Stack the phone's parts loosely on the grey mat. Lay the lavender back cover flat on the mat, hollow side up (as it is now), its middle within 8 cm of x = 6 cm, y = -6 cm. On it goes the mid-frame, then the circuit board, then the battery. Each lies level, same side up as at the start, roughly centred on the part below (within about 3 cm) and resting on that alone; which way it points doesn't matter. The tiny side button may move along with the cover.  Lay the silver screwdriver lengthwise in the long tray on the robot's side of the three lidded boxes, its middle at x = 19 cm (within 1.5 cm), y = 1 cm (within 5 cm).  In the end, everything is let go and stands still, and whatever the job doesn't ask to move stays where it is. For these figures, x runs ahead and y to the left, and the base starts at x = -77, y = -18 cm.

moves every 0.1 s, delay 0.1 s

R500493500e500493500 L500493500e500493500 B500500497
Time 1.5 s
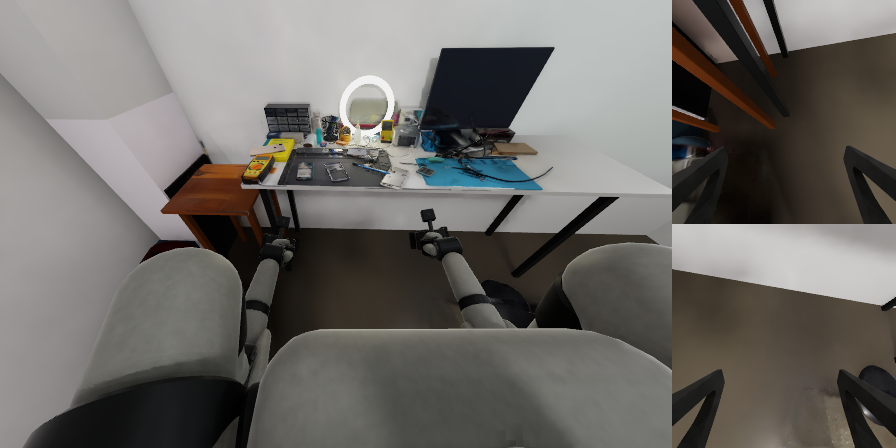C546 R586653384514563576598478500089e574603266 L444659380486566574597524497089e453603263

R502484501e501486500 L499486500e499486500
R502479501e501480500 L499480500e499480500
R501476501e500478501 L499478500e500478500
R501476501e500477500 L500477500e500478500
R501476501e501477500 L500478500e500477500
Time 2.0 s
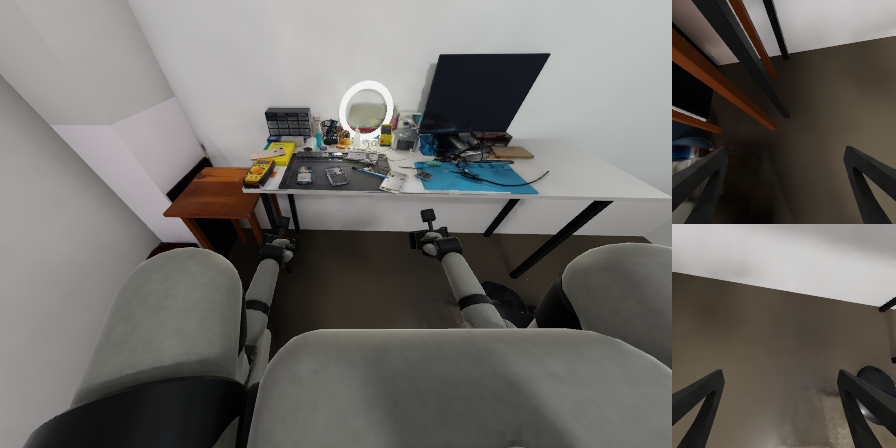C545 R588651386515563576598478499089e576601268 L446657383486566574597524497089e455602266

R502476501e501477500 L500478500e499478500
R502476501e500477500 L499478499e499478500
R501476501e500478501 L499478500e500478500
R501476501e500477500 L500478500e500478500
R501476501e501477501 L500479500e499478500
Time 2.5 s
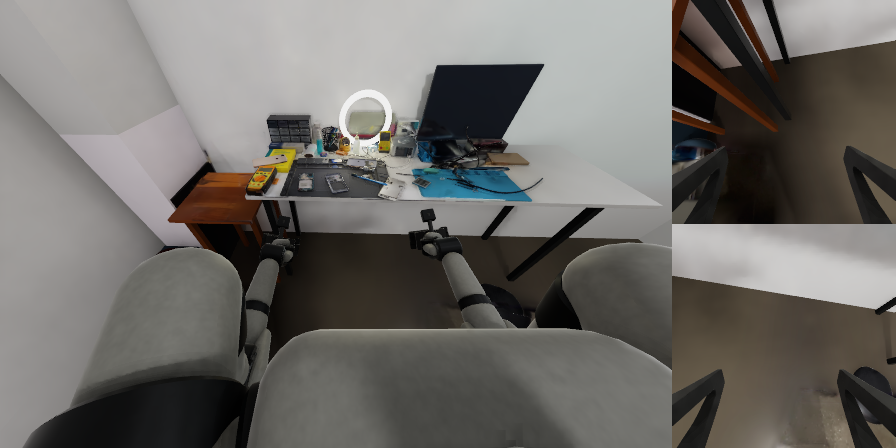C545 R587656388514563576598478500089e576606269 L445661383485566574597524498089e455607266

R501476501e501477500 L499479499e499478500
R502476501e500477501 L499478500e499478500
R501476501e500477501 L499478500e500478500
R501476501e500477501 L499478500e500478500
R501476501e500477501 L500478499e499478500
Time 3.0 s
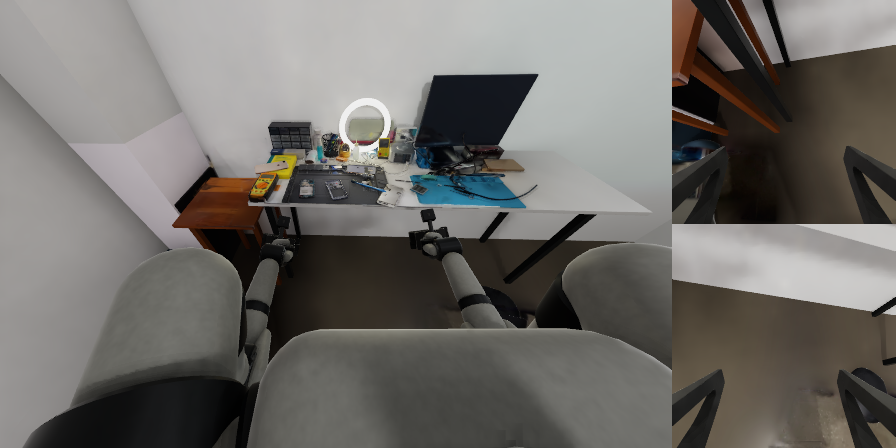C546 R587653384515563576598478499089e574603265 L444658380486566574597524497089e453603264

R501477501e500478500 L500478500e499478500
R501476501e501478500 L499479500e500478500
R502476501e501477500 L499478500e500478500
R502476501e501477500 L499478499e499477500
R501476501e500477500 L500479499e500477500
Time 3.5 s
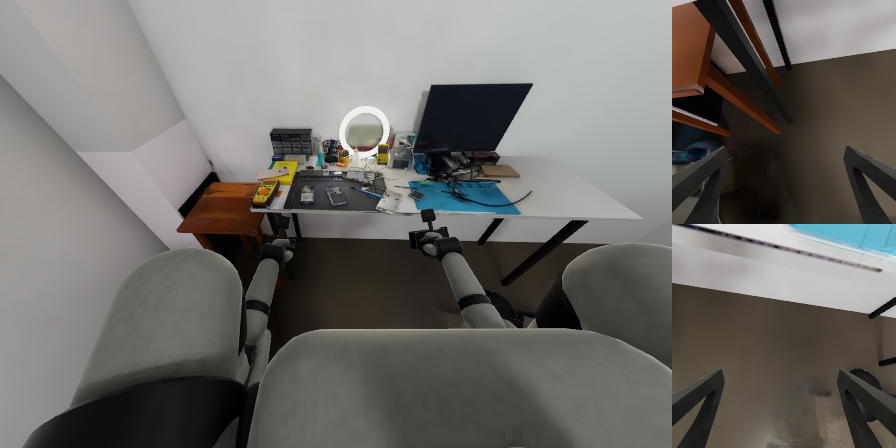C545 R591649386515563576598478499089e578599267 L448655383486566574597524497089e457600266

R501477501e500478500 L499478500e500478500
R501477501e501478500 L499479500e500478500
R501477501e501478500 L500479500e499478500
R502484500e500484500 L500485499e499484500
R501491500e500491500 L499492500e499491500
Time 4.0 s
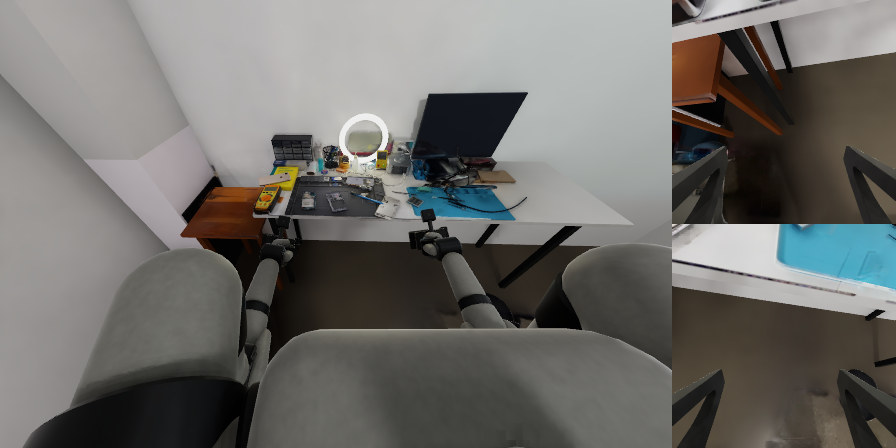C546 R587653383515563576598478499089e574604265 L444658380486566574597524497089e453604263

R501495501e500496501 L500497500e500496500
R501497501e500497501 Le500498500
R502497501e500498501 Le500498500
R502497501
R500497501
R500498501
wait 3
R501497498498496500500 L509497497498504501500
R503496496496493500500 L517495494496508501500
R507492493492487499500 L532490491494514502500
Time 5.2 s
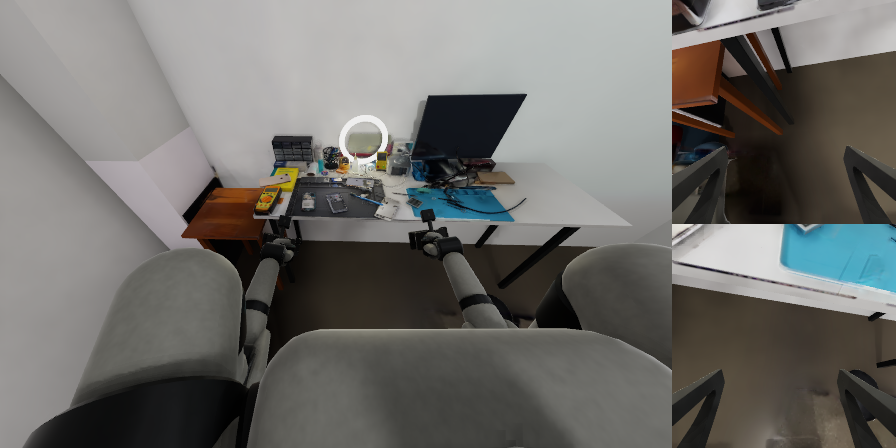C545 R588653383511565575598479504089e578602265 L447657379488567574597524495089e454603263

R508491491489483499500 L540489486492518503500
R510485491488480498500 L547487484491522505500
R512483490488478497500 L546485484490523507500
R512484488487477496500 L545481487492523508500
R514485487486478494500 L545480488493523508500
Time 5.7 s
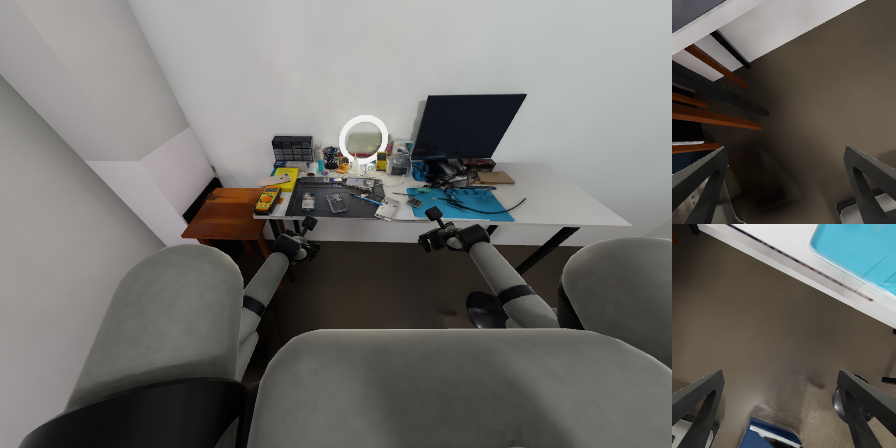C545 R591650378490579561590481540089e595592265 L472653371508578562587525458089e446599263

R513484488486478493500 L545482487493523509500
R515483489487478493500 L545481487494523510500
R519484489488478492500 L545479489495523510500
R519484489488478491500 L546478490496523511500
R517484489488479489500 L546479491497522511500
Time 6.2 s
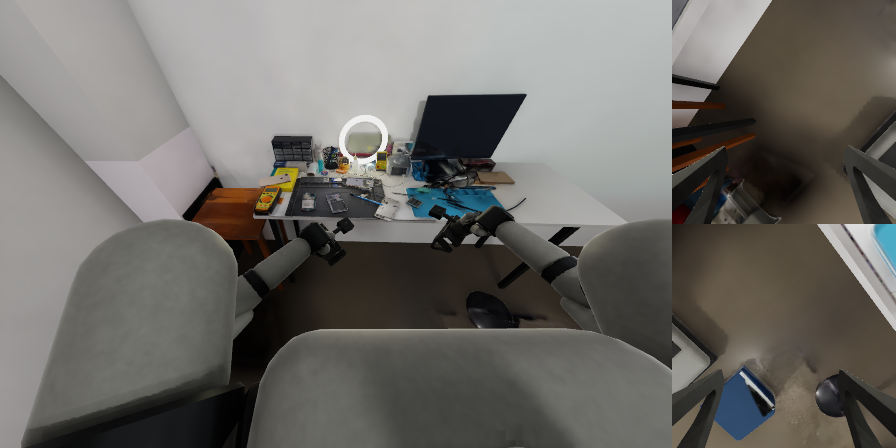C545 R596645370478592532564488576089e609573270 L497646362519587545557528423089e442587275

R516483489488479489500 L548479491497522511500
R515482489489479489500 L551478491498523511500
R517483489490479488500 L551477492500523511500
R515485490492481488500 L551477491501522511500
R513487491493484489500 L552478490501523511500
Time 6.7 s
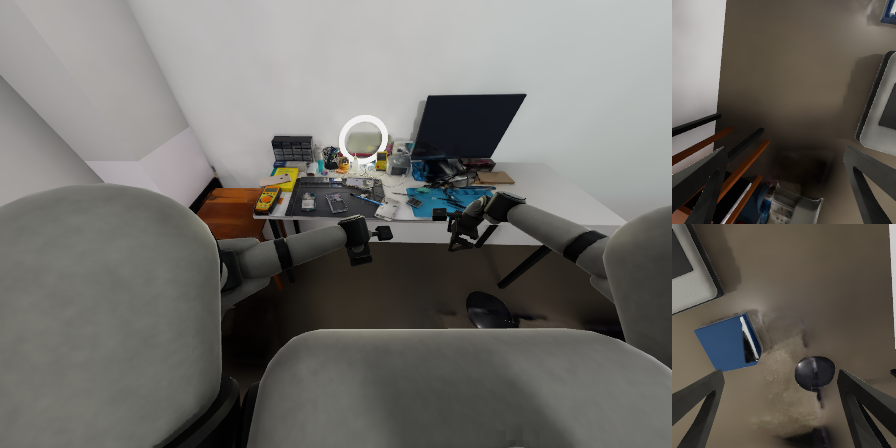C545 R602639364489599506529497596089e612560275 L522639354516593532515530406089e450572292

R510491494495489492500 L554478490502523511500
R507493496497493495500 L554478491503523510500
R505496497499497497500 L549488494503520508500
R503498498 L540499498503516506500
R502498500 L522509501502509503500
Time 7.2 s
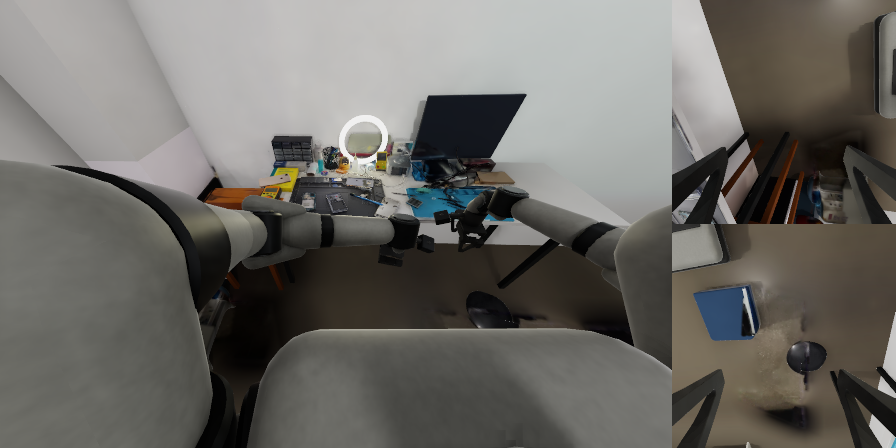C545 R605636361499600499515501599089e613556276 L545633349510595529476531408089e468559303

L509513503501503501500
L501508503
L501503500
L504498500
L503497501
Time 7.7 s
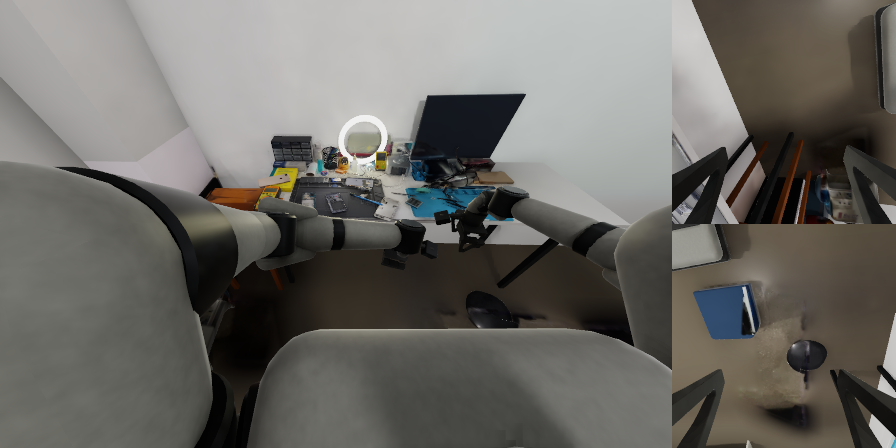C545 R605636361499600499515501599089e613556275 L547638349509595529472530409089e473560303

L503497501
L503497501
L503498500
L502498500
L501498500
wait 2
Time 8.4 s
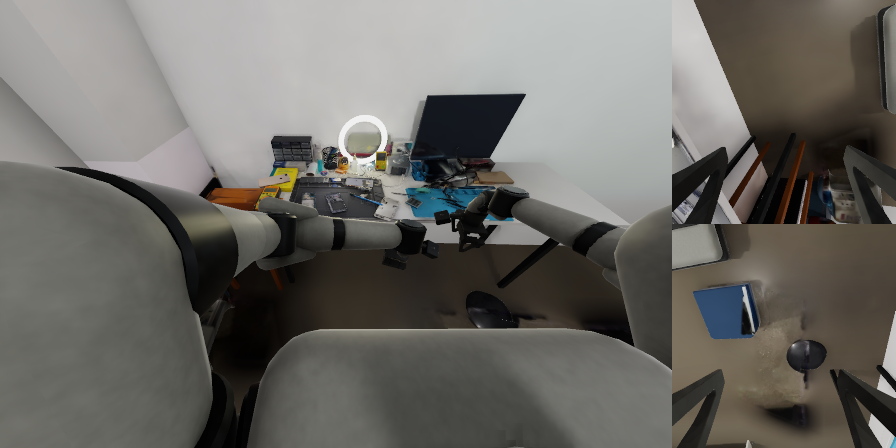C545 R605636361499600499515501599089e613556276 L548638349509595530471531409089e473560303

B505501500
B510501500
B515502500
B518503500
B519504500
B519504500
B519504500
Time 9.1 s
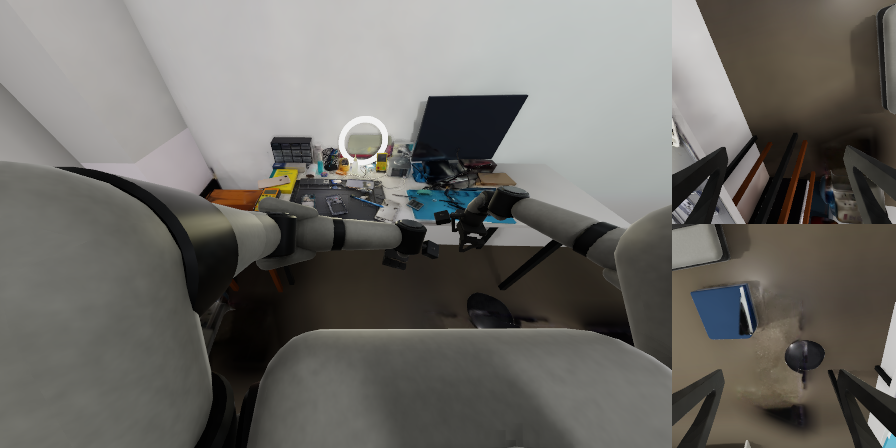C546 R607638363499600499515501599089e615558278 L550640351509595530471531409089e475562305

B519504500
B518504500
B518504500
B518504501
B519504500
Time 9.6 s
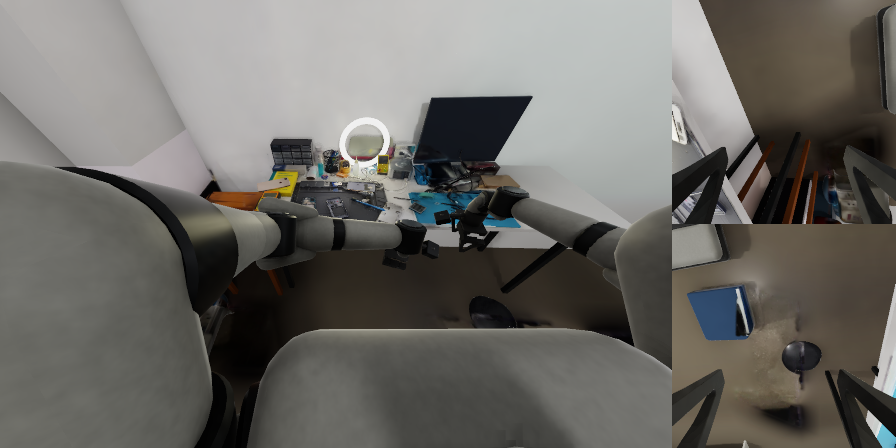C546 R605638363499600499515501599089e612558278 L548641352510595530471531410089e472563306

B519504500
B519503500
B519503500
B519503500
B519504500
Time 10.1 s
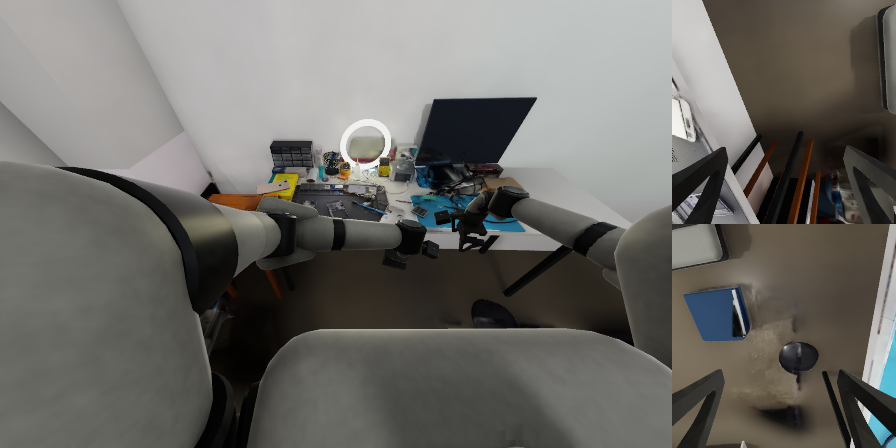C545 R605635363499600499516501599089e611555277 L548637352510595530470531410089e471559306

B519504500
B518504500
B518504500
B518504500
B519504500
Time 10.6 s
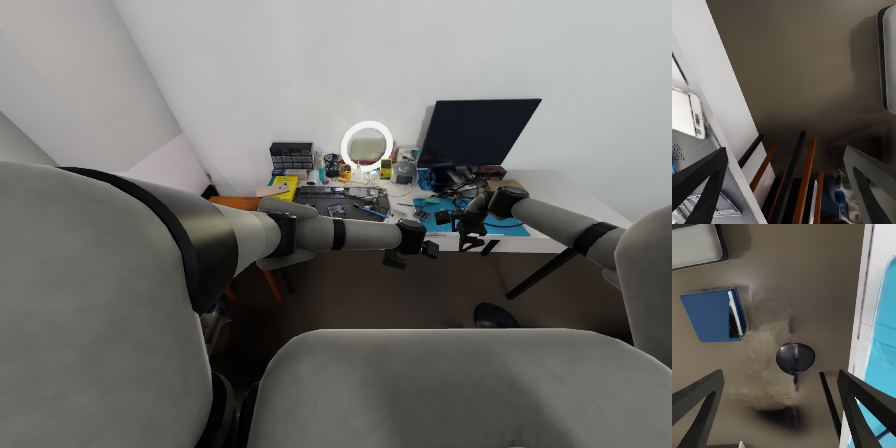C545 R604633362499600499516501599089e610553277 L546635351510595530470531410089e470557305

B519504500
B519504500
B519504500
B519504500
B519504500
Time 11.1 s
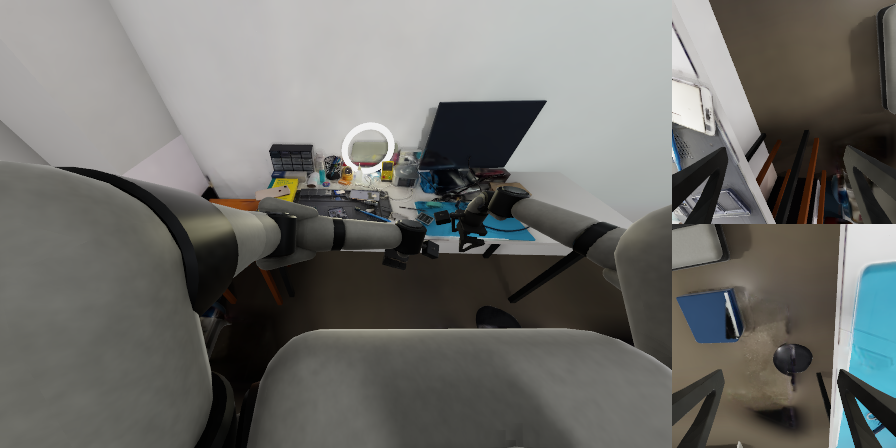C546 R606635362499600499515501599089e612555276 L548637350510595530471531410089e473559304

B519504500
B518504500
B518504500
B518504500
B519504500
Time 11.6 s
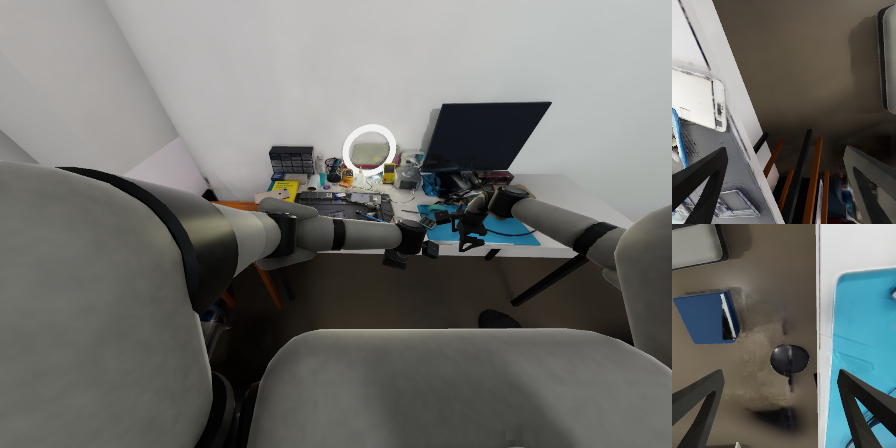C545 R605635364499600499516501599089e612555279 L548637353510595530471531410089e472560307

B519503500
B519503500
B519503500
B519504500
B519504500
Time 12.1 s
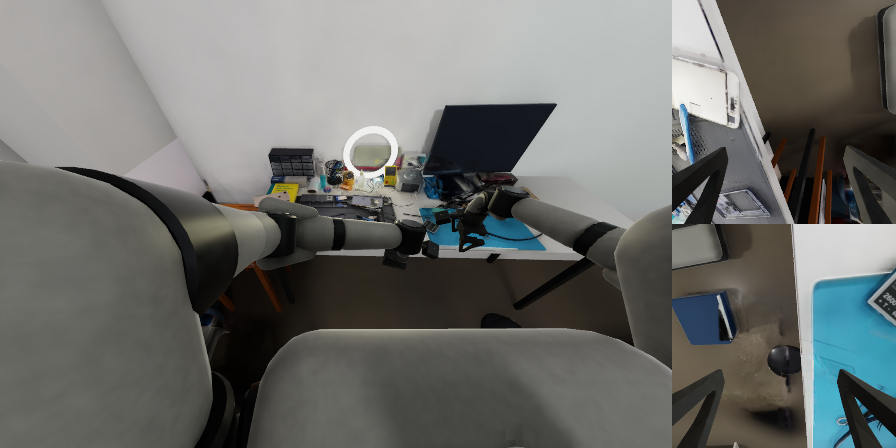C546 R606641361499600499516501599089e613561275 L549643350510595530470531410089e473565304

B519504500
B518504500
B518504500
B518504500
B519504500
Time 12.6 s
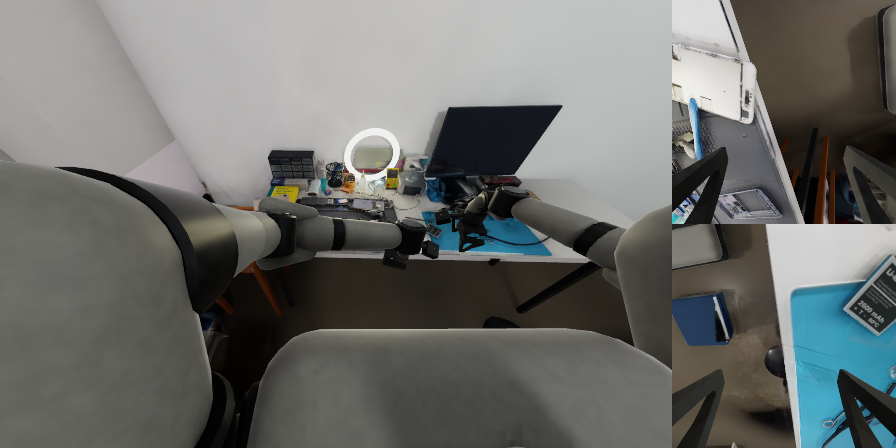C545 R605635364499600499515501599089e612555279 L548637352509595530471531409089e472560305

B519504500
B519504500
B519504500
B519504500
B519504500
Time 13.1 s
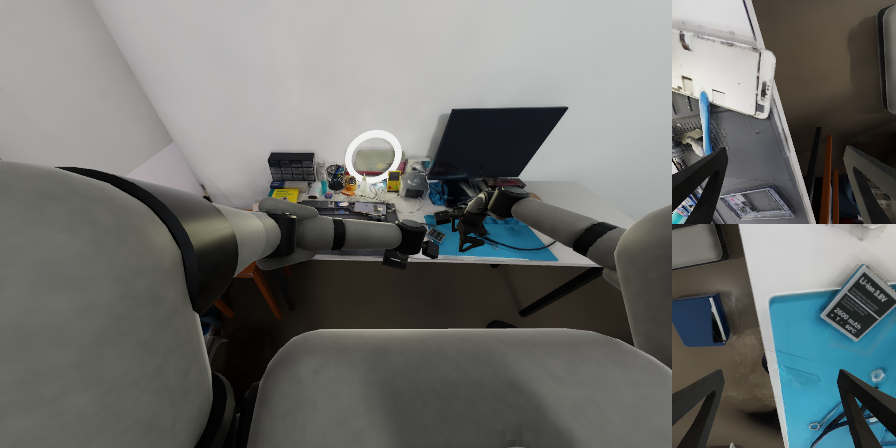C545 R607635364499600499515501599089e614555279 L549637352509595530471531409089e474559305

B519504500
B518504500
B518504500
B518504500
B519504500
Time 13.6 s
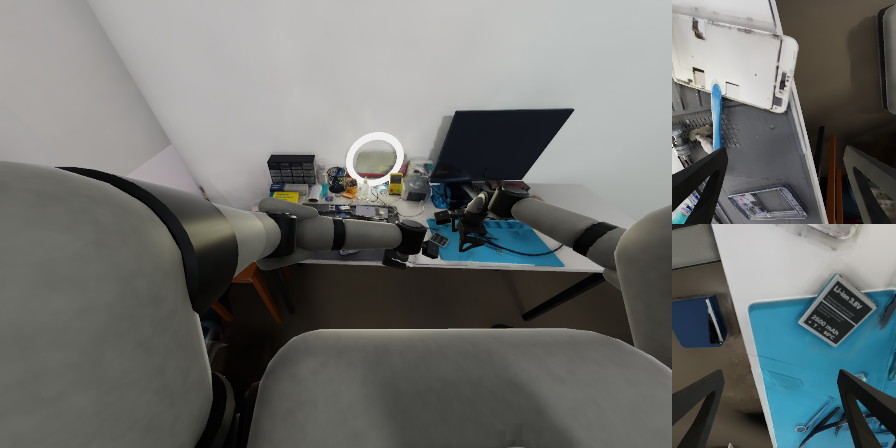C546 R606637362499600499514501599089e613557276 L549640350509595530472531409089e473562303

B519503500
B519503500
B519503500
B519504500
B519504500
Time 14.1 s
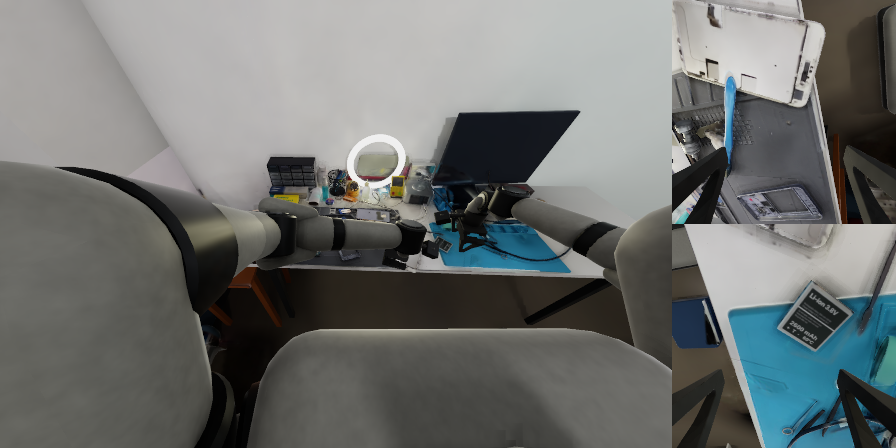C546 R608637364499600499516501599089e615557278 L551639353510595530470531410089e475561307

B519504500
B518504500
B518504500
B518504500
B519504500
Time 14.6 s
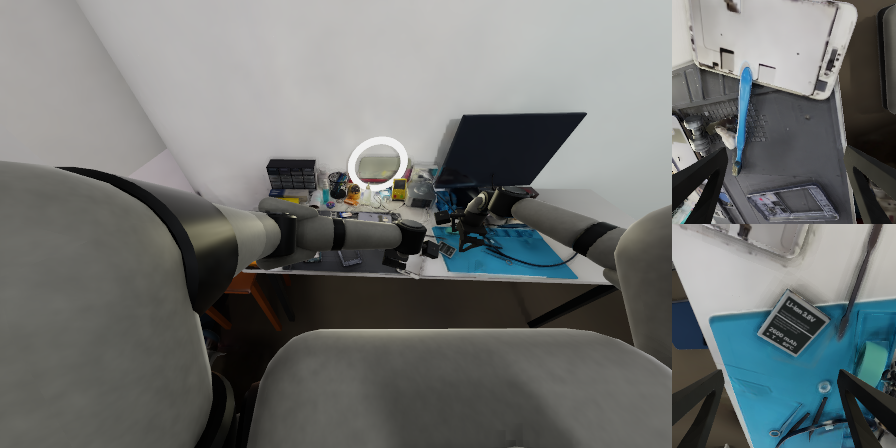C545 R604636360499600499516501599089e610556275 L546638349510595530470531410089e470561303

B519504500
B519504500
B519504500
B519504500
B519504500
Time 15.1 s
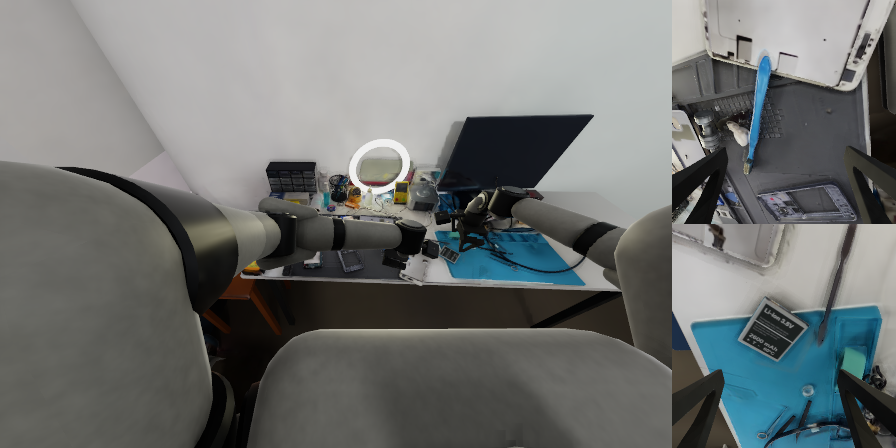C545 R605637360499600499516501599089e611557275 L548639349510595530470531410089e471562304

B519504500
B519504500
B518504500
B518504500
B518504500
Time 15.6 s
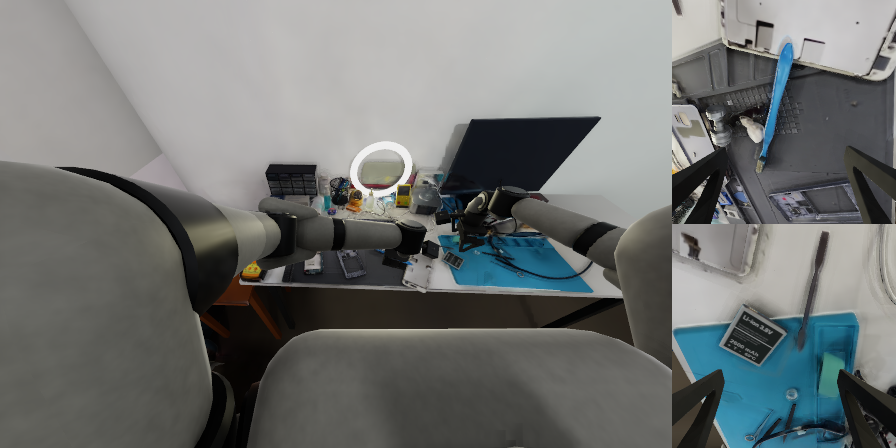C545 R604636366499600499515501599089e611556280 L547638354510595530471531410089e471561307

B519503500
B519503500
B519503500
B519504500
B519504500
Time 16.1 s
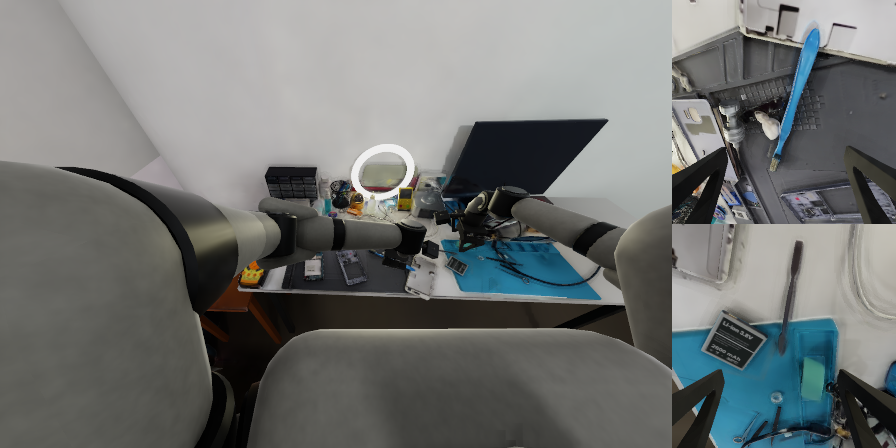C545 R603635364499600499515501599089e609555278 L545637352510595530471531410089e470560306

B519504500
B519504500
B518504500
B518504500
B518504500
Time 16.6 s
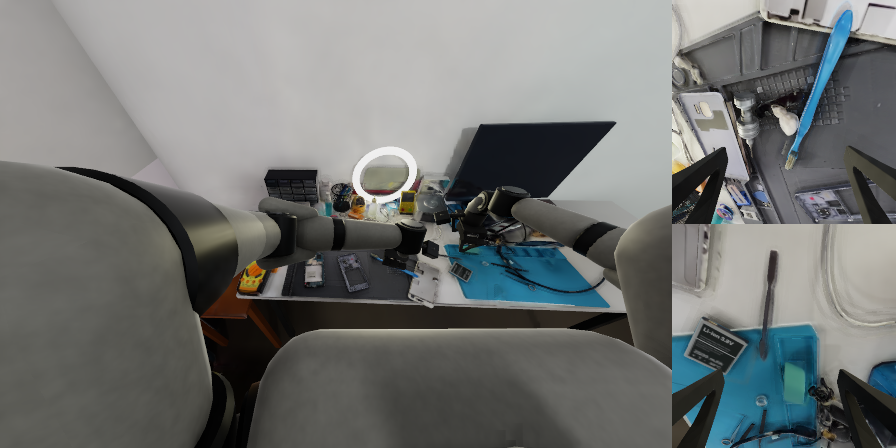C545 R606637364499600499515501599089e614557278 L549639352509595530471531409089e473561305

B519504500
B519504500
B519504500
B514503500
B509502500
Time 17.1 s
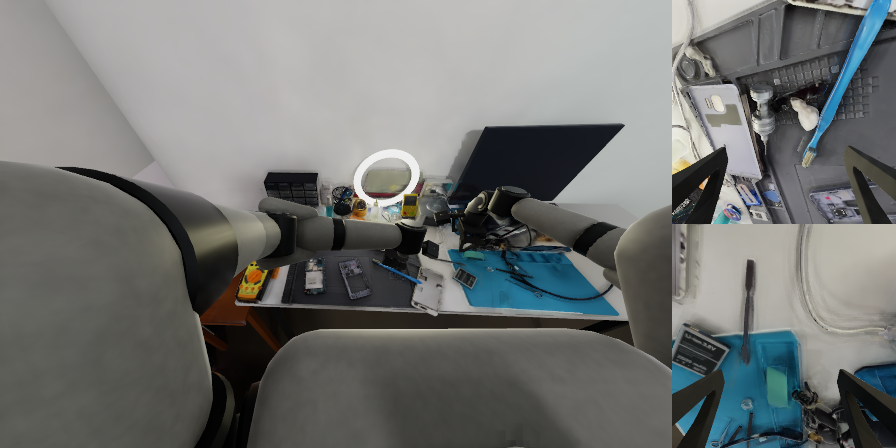C545 R605634365499600499515501599089e612555279 L548637353510595530471531410089e472559306

hold
hold
hold
hold
L501503504499501500460
L502507508499501500460
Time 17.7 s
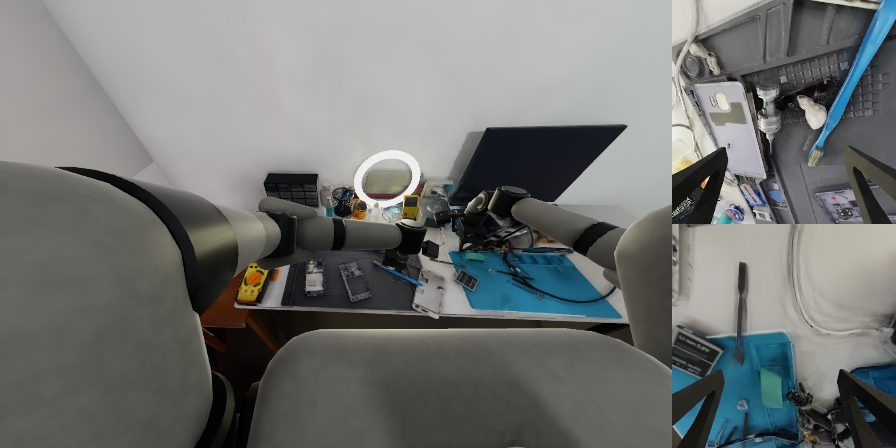C545 R602635362499600499515501599089e609555277 L545638351510595530470531410082e470560304

L502512513500501501460
L505515515500501500478
L506517512499500499494
L505517510
L505514506
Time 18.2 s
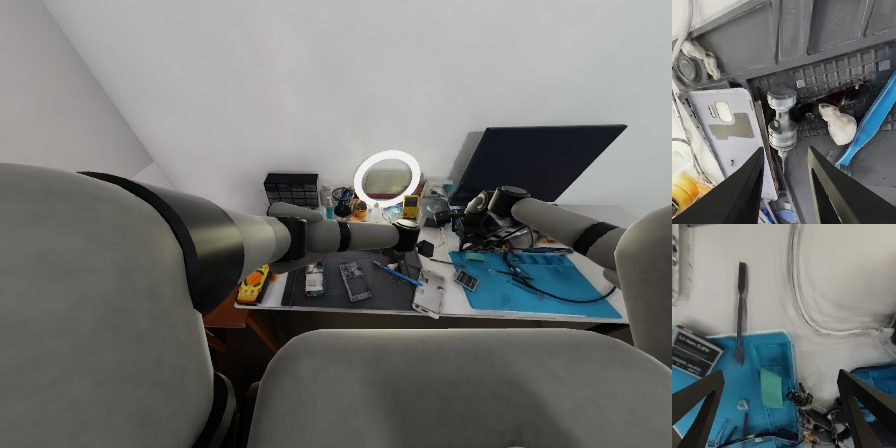C545 R602635362499600499515501599089e609555277 L546645357510595529469530410033e474562304

L505510504
L504506502
L503504502
L502502502
L502501502
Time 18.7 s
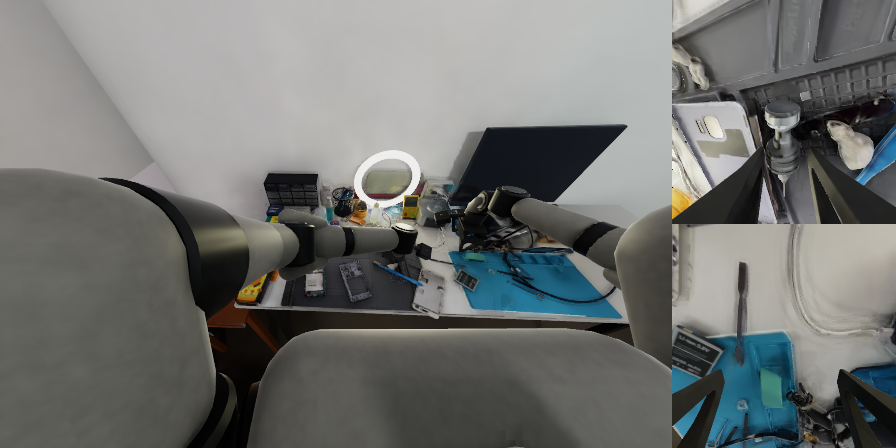C545 R603635362499600499515501599089e609555277 L547650359510595529469530410033e477565303

L502500502
L501499501
L501498501
L501498501
L501499501
L501498501
hold
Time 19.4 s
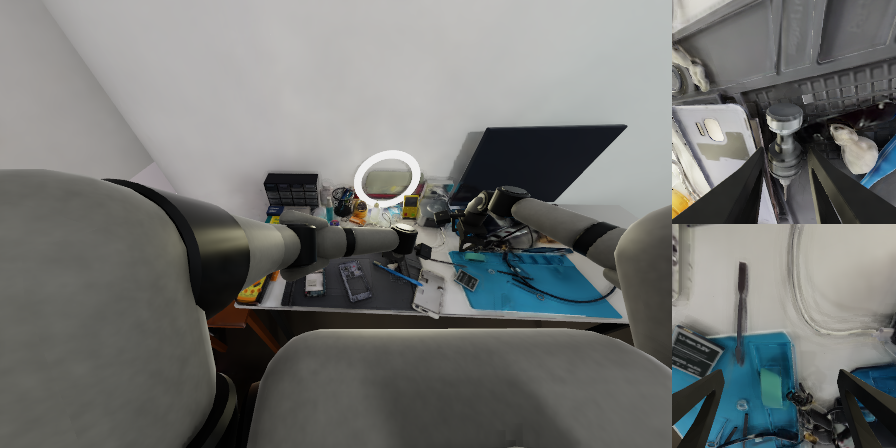C545 R602635362499600499515501599089e609555277 L547650359510595529469530410033e478565303

hold
hold
L500499500500501500481
L500499500500501500481
L499499500500500500490
L500499500500500500490
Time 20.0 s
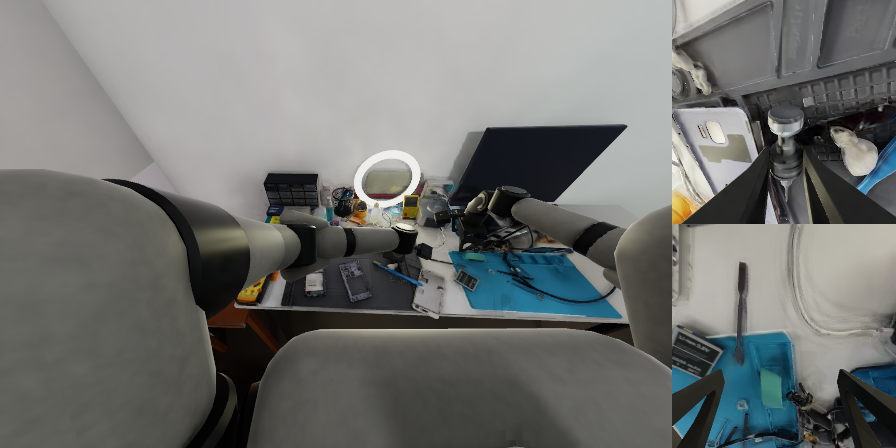C545 R602635362499600499515501599089e609555277 L548650359511595529469531410024e477565303

L499499501500500501490
L499490498
L498483494
L491470492499499500490
L482465491498498501490
L461474501496495503490
L448484509494493504490
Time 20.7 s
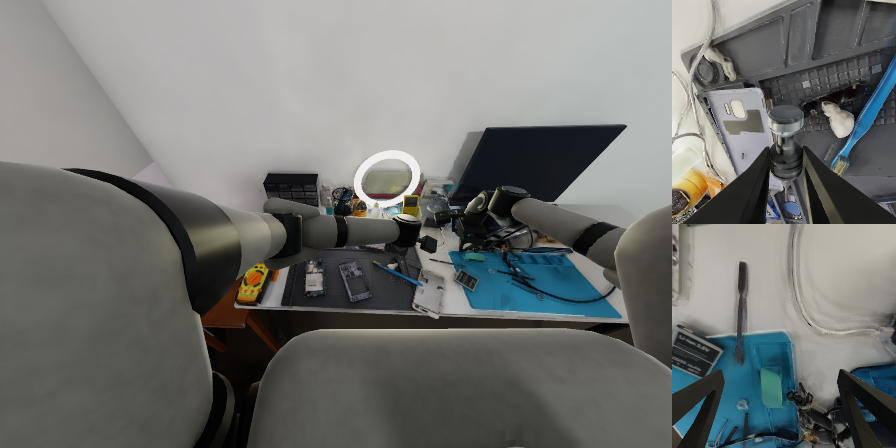C545 R602635362499600499515501599089e609555277 L546638357512595529469531410024e470560305

L440492513492491504490
L440493516492491504490
L445493514491492503490
L448493513491492501490
L446493514492492501490
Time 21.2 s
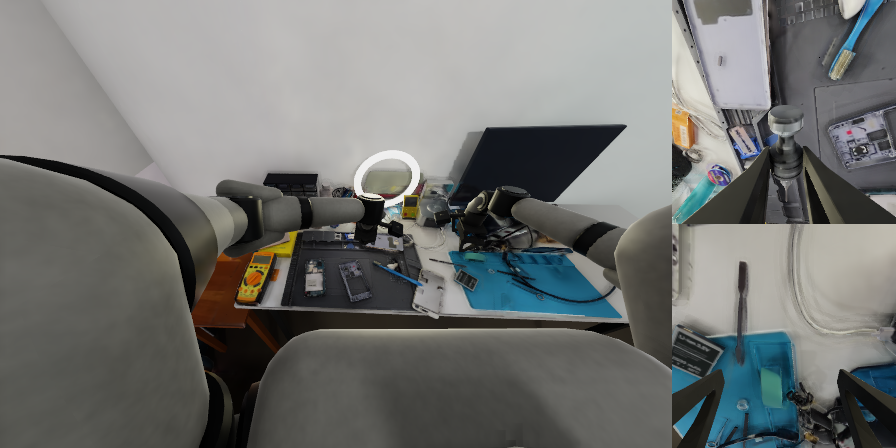C545 R602635362499600499515501599089e609555277 L519634363503599517481517403024e456552305

L445494513492492502490
L445494513491492502490
L446493513491492501490
L457502511493493500490
L468512507495494500490
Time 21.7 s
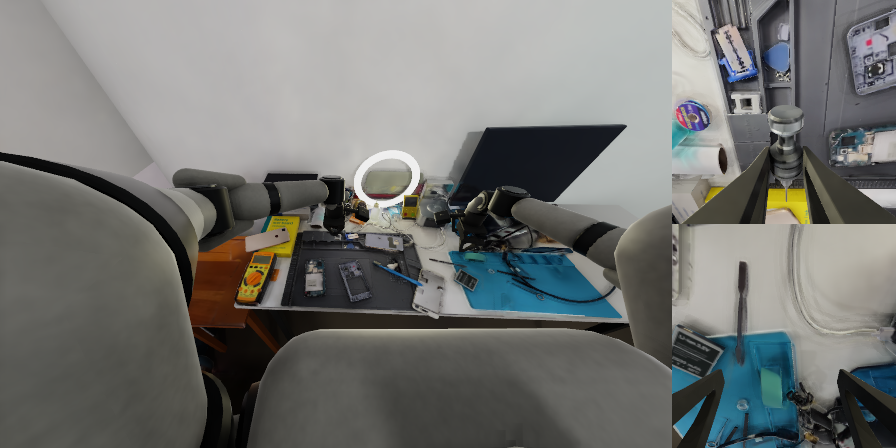C545 R602635362499600499515501599089e609555277 L493632370500600504493504400024e448547303

L486518499496498500490
L498519495
L504510497
L505502499
L502498500
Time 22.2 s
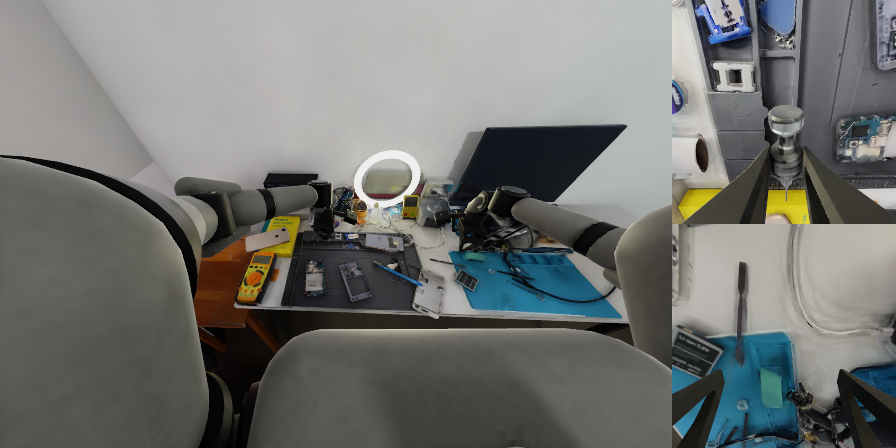C545 R602635362499600499515501599089e609555277 L487639371500600499497499400024e447549302

L501498501
L501498501
L501498500
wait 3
L500504501
L499510501
L499516502
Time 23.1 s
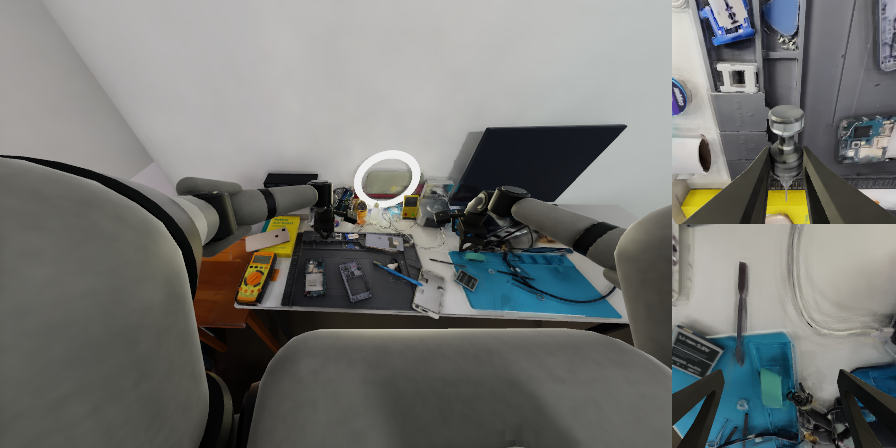C545 R602635362499600499515501599089e609555277 L487639372500600500497500400024e448550302

L499521500
L500519500
L502516500
L503511500
L502508500
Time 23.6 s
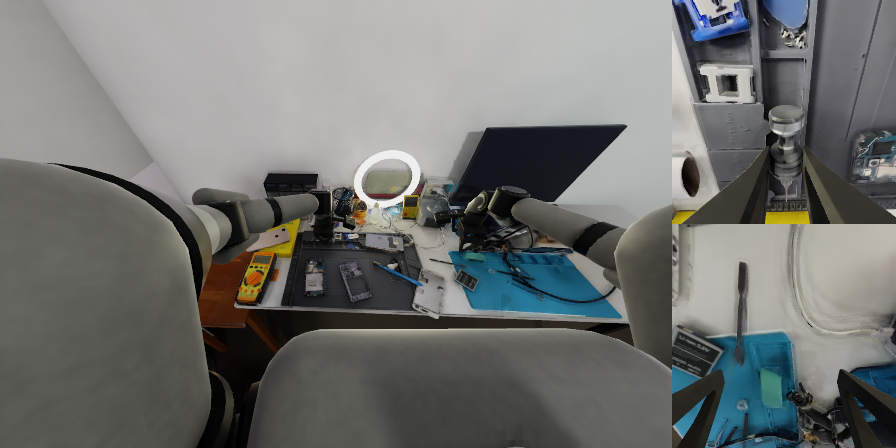C545 R602635362499600499515501599089e609555277 L486647372500600499497499400024e451554303

L501505500
L501503500
L501502500501500500514
L501501501501500500509
L501501500501500500506
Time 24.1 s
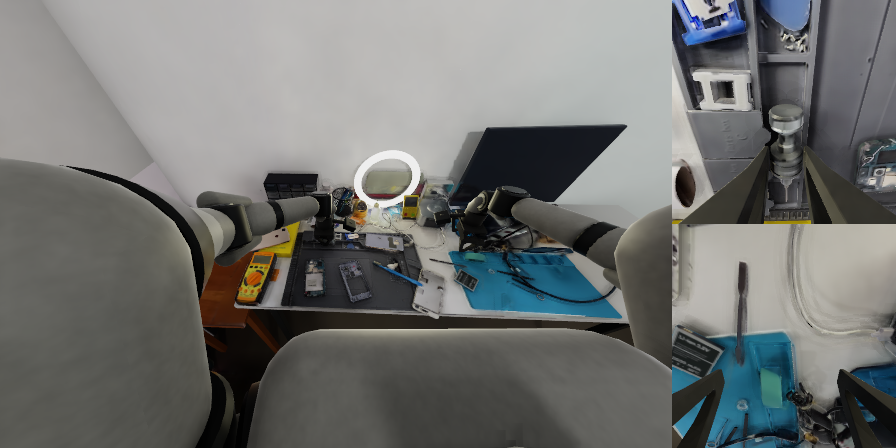C545 R602635362499600499515501599089e609555277 L486649372500600499497499400026e451556303

hold
hold
hold
L499490500
L499480500
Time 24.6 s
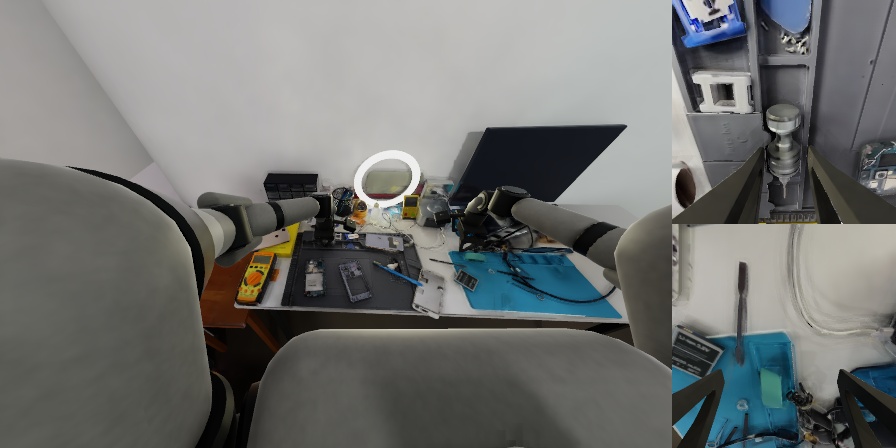C545 R602635362499600499515501599089e609555277 L487649372500600500496500400033e451555303

R491499501 L503467494500506500540
R483499503 L505461486499512501540
R470498506 L511473476499521501540
R457497508 L514485471499526501524
R448495511500500501500 L516496466498528501512
